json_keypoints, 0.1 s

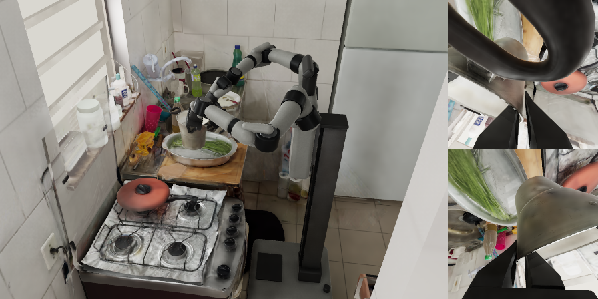R 464 10 299, 53 4 -85, 36 89 27, 10. L 481 139 296, 34 -24 -91, -9 95 -28, 8. Camera 124 1577 1203, 12 -82 -56, -99 -14 0
{"right": {"points": [401.2, 4.9, 401.5, 458.9, -3.3, 295.5, 469.6, 23.3, 303.4]}, "left": {"points": [439.9, 166.8, 404.8, 479.4, 152.0, 291.6, 482.1, 125.2, 299.5]}}

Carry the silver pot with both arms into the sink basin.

{"right": {"points": [397.1, -5.3, 403.5, 456.3, -8.2, 298.8, 463.5, 9.7, 304.2]}, "left": {"points": [441.1, 157.2, 402.5, 480.9, 139.5, 290.3, 482.9, 120.4, 295.8]}}
